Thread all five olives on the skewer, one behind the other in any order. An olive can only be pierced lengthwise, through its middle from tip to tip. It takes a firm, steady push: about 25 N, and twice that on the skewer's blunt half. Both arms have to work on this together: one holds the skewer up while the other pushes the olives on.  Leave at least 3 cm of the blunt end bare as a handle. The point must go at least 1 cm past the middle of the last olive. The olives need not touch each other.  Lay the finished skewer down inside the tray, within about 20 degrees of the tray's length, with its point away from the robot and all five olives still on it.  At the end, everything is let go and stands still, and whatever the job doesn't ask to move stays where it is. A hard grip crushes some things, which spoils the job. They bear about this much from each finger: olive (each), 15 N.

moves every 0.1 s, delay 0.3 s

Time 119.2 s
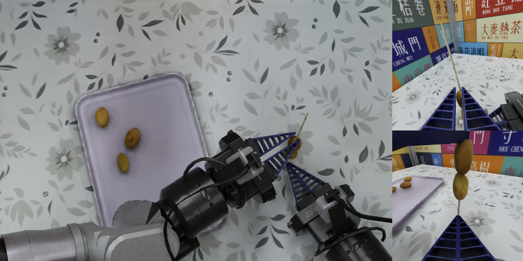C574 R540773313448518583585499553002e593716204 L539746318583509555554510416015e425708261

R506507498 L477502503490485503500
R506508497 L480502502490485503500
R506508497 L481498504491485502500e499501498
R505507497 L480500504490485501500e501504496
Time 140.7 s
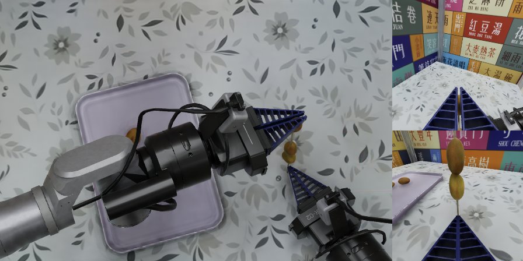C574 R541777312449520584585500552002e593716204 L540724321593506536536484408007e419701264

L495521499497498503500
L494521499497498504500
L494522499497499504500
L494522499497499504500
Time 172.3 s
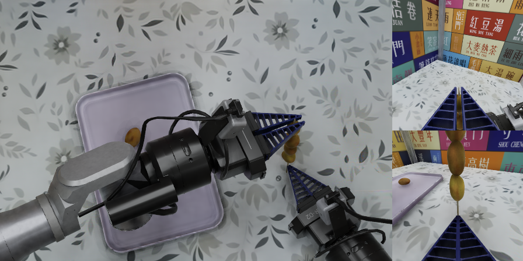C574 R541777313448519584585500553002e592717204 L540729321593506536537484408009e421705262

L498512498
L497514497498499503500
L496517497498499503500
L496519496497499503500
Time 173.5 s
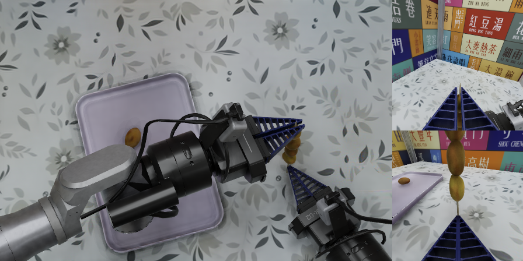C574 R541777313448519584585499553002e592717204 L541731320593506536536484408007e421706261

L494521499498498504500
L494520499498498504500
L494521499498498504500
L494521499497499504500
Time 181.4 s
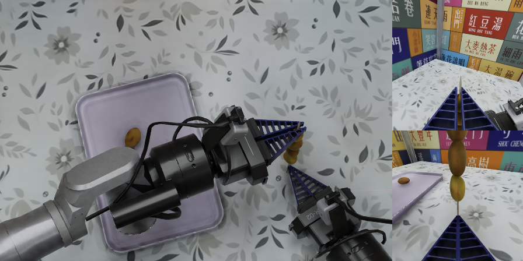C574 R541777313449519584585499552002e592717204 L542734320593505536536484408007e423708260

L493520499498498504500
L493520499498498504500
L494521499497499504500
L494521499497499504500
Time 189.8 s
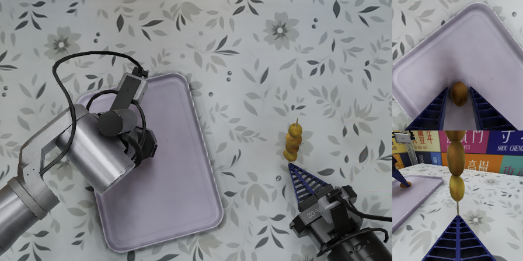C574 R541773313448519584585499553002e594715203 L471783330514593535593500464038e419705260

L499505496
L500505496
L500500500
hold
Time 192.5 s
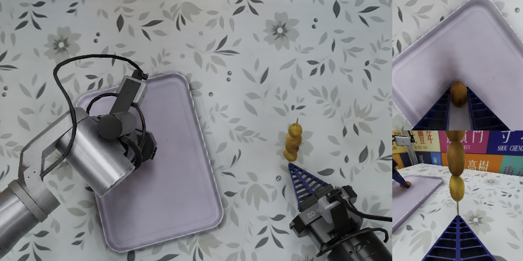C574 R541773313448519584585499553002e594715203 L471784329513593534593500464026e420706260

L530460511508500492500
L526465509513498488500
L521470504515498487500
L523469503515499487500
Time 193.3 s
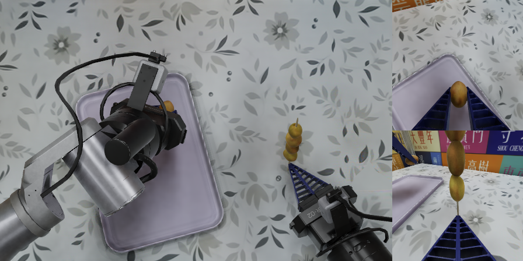C574 R541773313448519584585499553002e594715203 L489759335530577556593489465026e418707256

L525470499516502488500
L525470498515503488500
L524470497515504489500
L524470497515505489500
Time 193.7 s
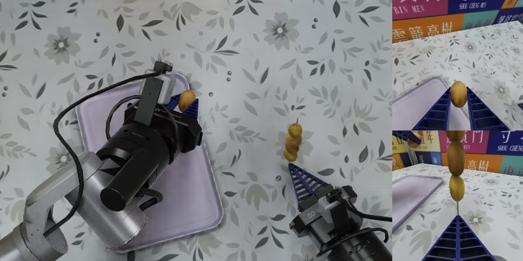C574 R541773313448519584585499553002e594715203 L499747336542556571590482461026e418713247

L524472496515506489500
L523474496515507490500
L522477494514507490500
L522476494513508490500
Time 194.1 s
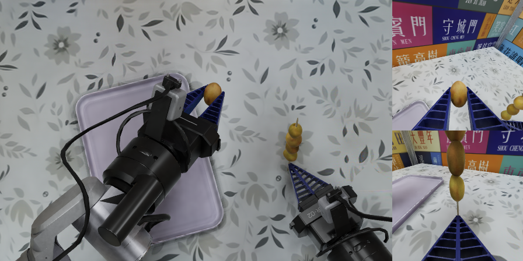C574 R541773313448519584585499553002e594715203 L509734335555530578584478450026e420717239

L522478493513508490500
L522478493514509491500
L523481490512509490500
L523481490513510490500
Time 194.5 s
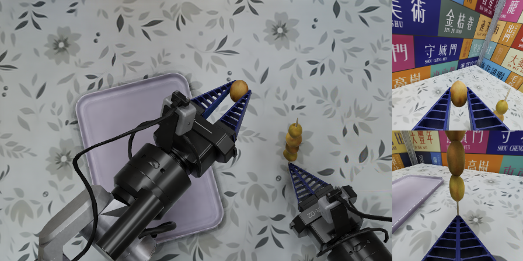C574 R541773313448519584585499553002e594715203 L518724333565508575575477438026e423720235

L522485489511509491500
L518490491509508493500
L515492491508507494500
L508496496504503497500
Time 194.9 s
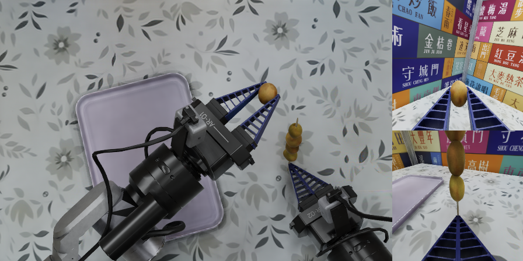C574 R541773313448519584585499553002e594715203 L527715329575483564561480424026e428722236

L507500495503502497500
L507500493503503497500
L507502494503503498500
L506500495503502498500
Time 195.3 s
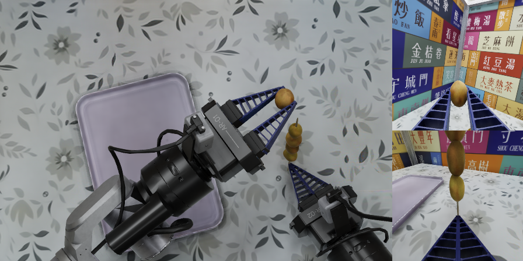C574 R541773313448519584585499553002e594715203 L533712325578470555552483416026e432722239

L506500496502502498500
L505500496502502498500
L505500496502501498500
L505500495502501498500
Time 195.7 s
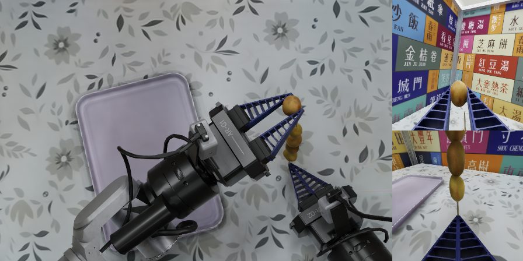C574 R541773313448519584585499553002e594715203 L536712323579465551549485414026e435723239

L504500496e501499505
L502501499e498498505
hold
hold
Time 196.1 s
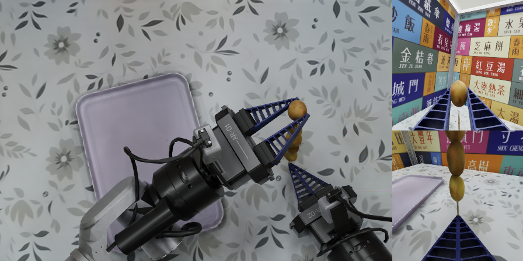C574 R541773313448519584585499553002e594715203 L538712321578462549547485413026e437724239

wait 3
L500501501
L501502503499501501500
L501504502
L501504500
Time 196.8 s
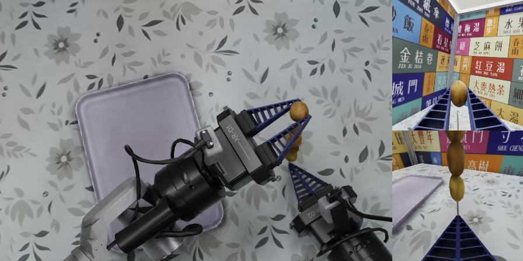C574 R541773313448519584585499553002e594715203 L538712321579461548546486413026e436723240

L501506499
L501506499
L501506499
L501506499
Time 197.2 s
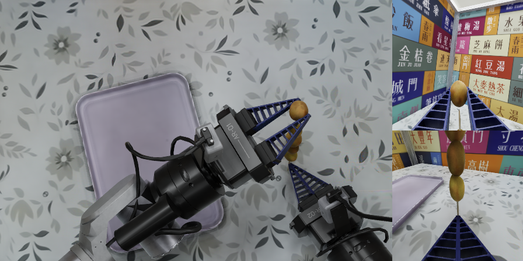C574 R541773313448519584585499553002e594715203 L538714321579463548546486412026e436723242

L501507499
L501507498
L501505499
L501505499
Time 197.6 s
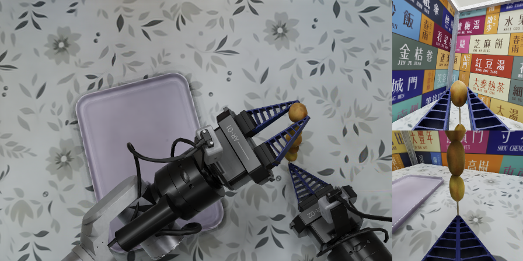C574 R541773313448519584585499553002e594715203 L538716321579462548546485412026e437723241

L502505499
L502506499
L501506499
L501506499
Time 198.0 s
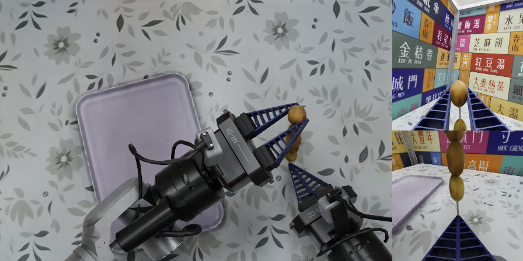C574 R541773313448519584585499553002e594715203 L538718321579462548546485412026e438723241

L501507499
L501508499e498498504
R499498500 L501510499499499502500e497498504
R499498500 L502510499
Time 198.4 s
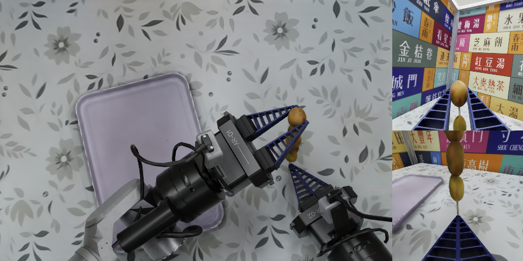C574 R541773313449519584585500552002e594715203 L539720321579462548546485412026e439723241

R499497501 L500500500500500500500
R498497501 L500500500
R499497501
L500503500
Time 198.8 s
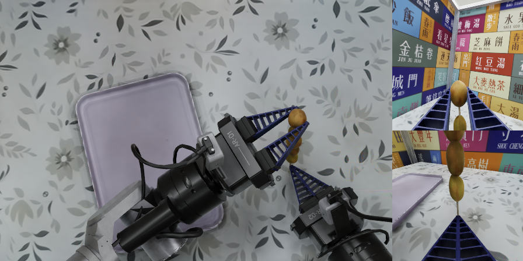C574 R542774312449520584585500552002e594715203 L539721320579462548546486412026e438723242

L500503500
L501499501499500501514
L501495502500500500506
L501488502497501505500
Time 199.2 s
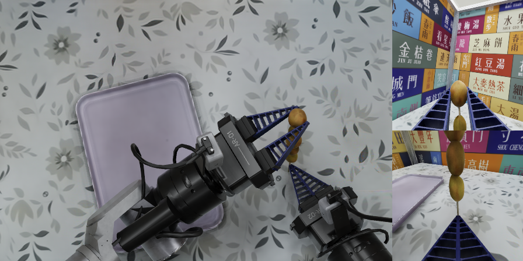C574 R541773312449519584585500552002e594715203 L539720320579461548546486412026e438723243

R501504499 L502483504494502511500
R501504499 L503477502494503513500
R501503499 L505477501494503513500
L504484498494504513495
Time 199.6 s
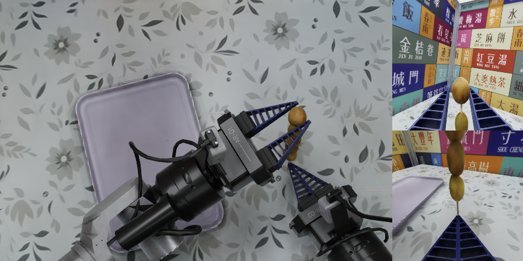C574 R541772313448518584585499553002e594715203 L539720322582470549547485413033e434721244

L503491496494504513495
L502496497493503513490
L502495497493503513490
L502495497497503507490
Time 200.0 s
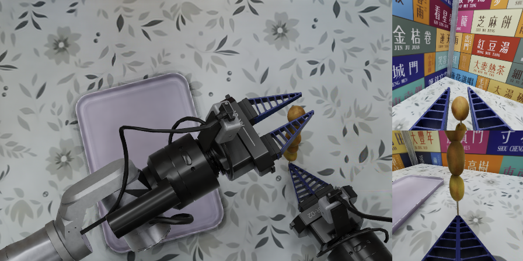C574 R541773313448519584585499553002e594715203 L540715323587493548547485413030e423713253

L503494497501502501490
L502502497500500500491
L501505498500500500494
L501509497499500500500
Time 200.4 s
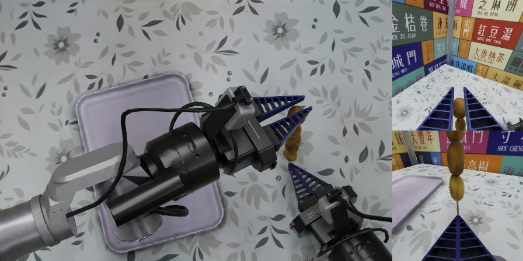C574 R541773313448519584585499553002e594715203 L540714323588509546547486413018e418703262

L500513497498500501500
L499515496
R499496501 L499516496498500502500
R499496502 L499516496497500503500
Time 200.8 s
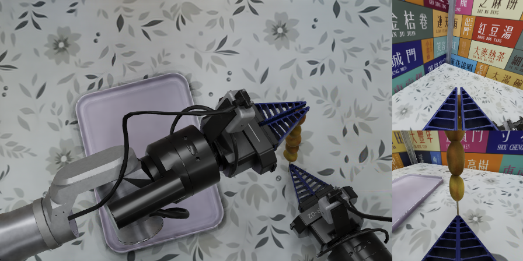C574 R542774312449520584585500552002e594715203 L540717322588509546547485413007e418704261

R498495503 L498515497497500503500
R497494503 L498514498498499502500
R497494503 L498514498
R498494503 L498514498497499502500
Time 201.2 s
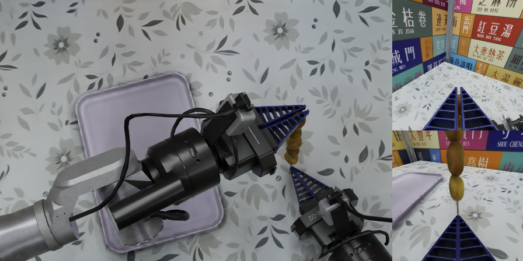C574 R542775312449521583585500552002e594715202 L540718322589510545546485413007e418704261

R498495503 L497514498497500502500
R498495502 L497514498498500502500
R499496501 L498515498498499502500
R499498501 L498516498497499503500
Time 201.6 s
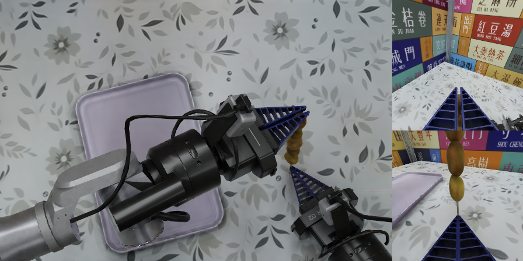C574 R542775312449521583585500552002e594715203 L540719322588510546547485413007e419705260

L497517499497499503500
L497517499497499503500
L496517499497499503500
L496517499497499503500
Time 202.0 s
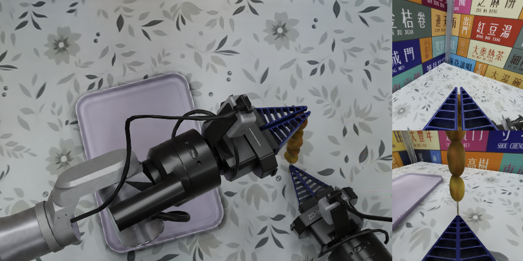C574 R542774312449520583585499552002e594715203 L540718321589509545546485412007e419705260

L497518499497499503500
L497518499497499503500
L497518498497499503500
L497518498497499503500
L497518498497499503500
L497518498497499503500
L497518498497499503500
L497518498497499503500
L497519498497499503500
L497519498497499503500
L496519498497499503500
L496519498497499502500
L497519498497499502500
L497519499497499503500
L496519499497499503500
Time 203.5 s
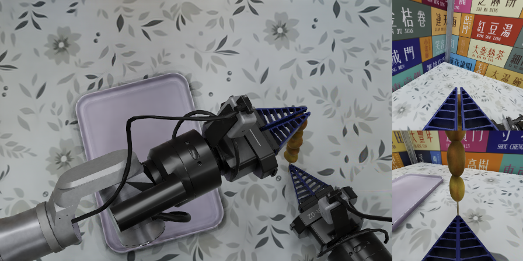C574 R541774312449520584585500552002e594715203 L541719321589509545546485413007e419705260

L496519498497499503500
L496518498497499503500
L497518498497499503500
L497519498497499503500
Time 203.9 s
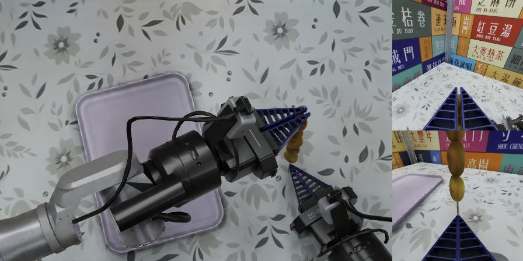C574 R541774312449520584585500552002e594715203 L541720321589508545546485413007e419706260

L497519498497499503500
L496519498497499503500
L496519498497499503500
L496520498497499503500
L497520498497499503500
L497519498497499503500
L496519498497499503500
L496519498497499503500
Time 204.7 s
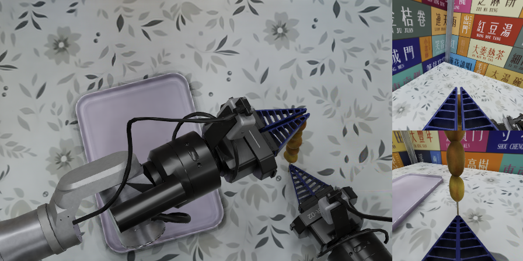C574 R541774312449520584585500552002e594715203 L541720321589508545546485413007e419706259

L497519498497499503500
L497519498497499503500
L496519498497499503500
L496520498497499503500
L496520498497499504500
L497520498496499504500
L497520498496499503500
L496520498497499503500
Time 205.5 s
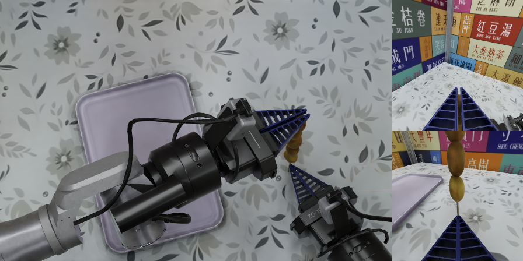C574 R541774312449520584585500552002e594715203 L541721321589508545546486412007e420707259

L496519498497499503500
L496519498497499503500
L496519498497499503500
L496519498497499503500
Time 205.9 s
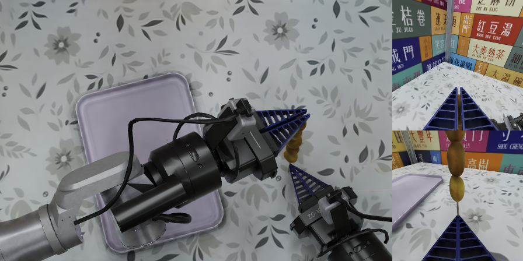C574 R541774312449520584585500552002e594715203 L541721321589508545546486412007e420707259

L496519498496499503500
L496519498496499504500
L496519498497499504500
L496518498497499503500
L496518498497499503500
L496518498497499503500
L497510499498499502500
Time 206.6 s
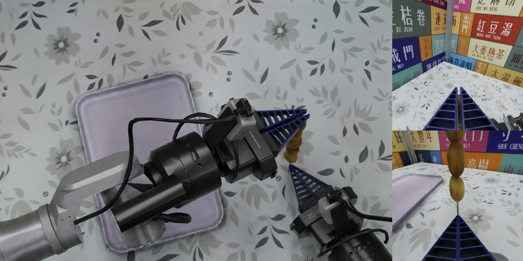C574 R541774312449520584585500552002e594715203 L541721321589509545546486412007e420706259

L499502500499499501500
L499497501499500500500
R501502498 L500494502500500500500
R502504497 L491497496500500500513
R503507497 L482499490499500500513
R503508496 L472502497496494502528
R503507497 L467502505494489503522
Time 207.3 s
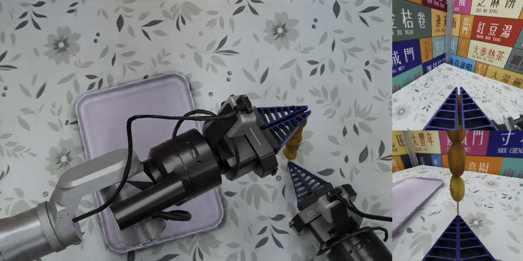C574 R541771313448518584585499553002e594715203 L540719322589508545546486412009e419706259

R503506497 L470499507493486503512
R502506497 L474500507492484503500
R502504498 L477500506492484502500
R501503499 L477501507492484503500
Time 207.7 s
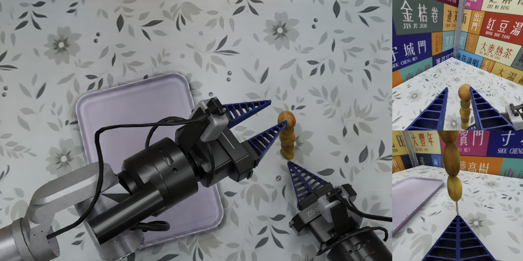C574 R541771313448518584585499553002e594715203 L530720322584513552554483417038e413705254

L477502507491484503500
L477502507491484502500
R497495499495500500499 L476504508491484503500
R494490498490499499499 L475504509491484503500
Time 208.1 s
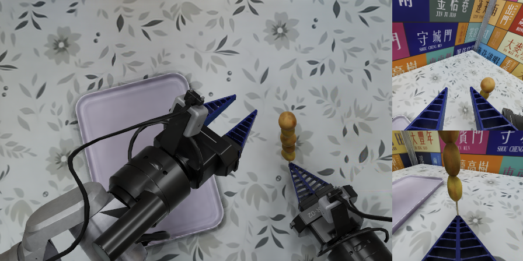C574 R541772313448519584585499553002e594715203 L518723326568527569574479436039e414711246

R485484497487498499499 L475503510491484502500e519509502
R479485496485498499499 L474504510490485502500e519508506
R474485495484497499499 L473506511490485503500
R473487494484497499499 L472506512490485503500
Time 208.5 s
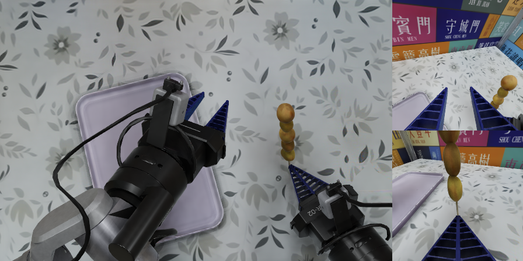C574 R541772312449529581585504552002e600712205 L506727330545543579589476462039e420715245

R473489494484496499499 L471508513489486503500
R473491494484497499499 L470509513488486504500
R483492499491498499499 L482503509493491502500
R483493498491498499499 L482503509493493502500
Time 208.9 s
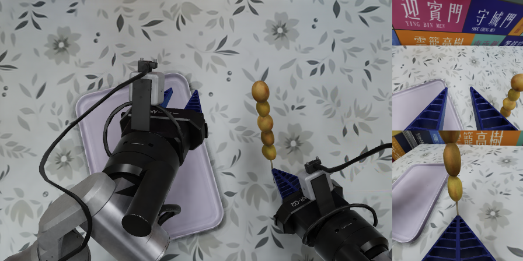C574 R532769309448550569584517551002e611706217 L494731334524558578596477487039e427717249

R482498495486498498499 L474510510489491503500
R483493499491497500499 L479506511493492502500
R484495499492498500499 L479506510493493503500
R483499495487499498499 L473510511489492504500
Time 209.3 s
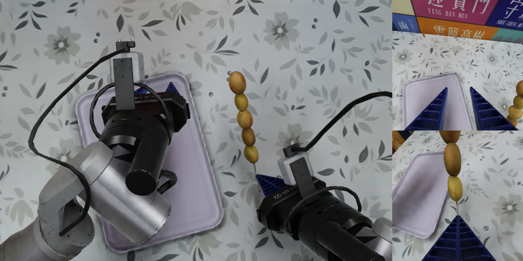C574 R525768306448564557584525548002e612704231 L483735338510569571598481504039e430715255

R483496498490499499499 L477507511491493504500
R485496500490498499499 L477508511492494504500
R483500496487498499499 L474512511490494505500
R484498500490499499499e483503522 L474510511490493505500
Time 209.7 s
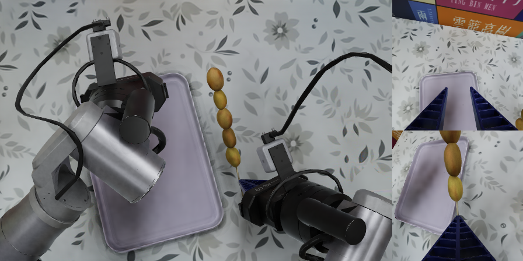C574 R518767304448573544583532546002e609704243 L473739342498579562598488518039e432711261

R486499498490499499499 L474510511494496503500e491486511
R486499499489499499499 L472512513497498502500e484488505
R485499500490499498499 L468514513497497502500
R491499501494499499499 L483507508
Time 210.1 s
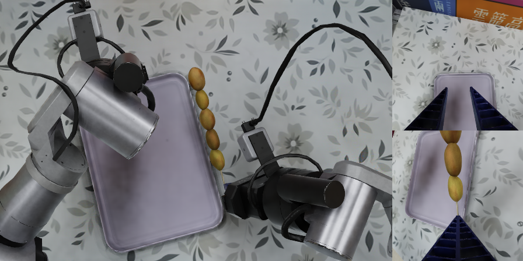C574 R512767302448580529583539541002e603705253 L463744346488586550596498526039e432706267

R490500500494499500499 L482508509
R488502498491499499499 L477512512
R484501498489499499499 L469517512
R490500500493499499499 L480511508
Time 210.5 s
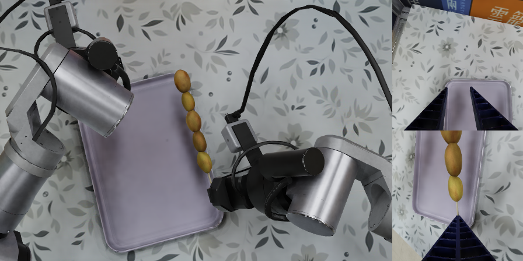C574 R507767301449584517583543537002e597705260 L453749350485587546596501529039e428703268

R491501500493499499499 L483513507
R490503498491499499499 L484516509
R490502500493499499499 L482517506
R492502500494500499499 L486513506
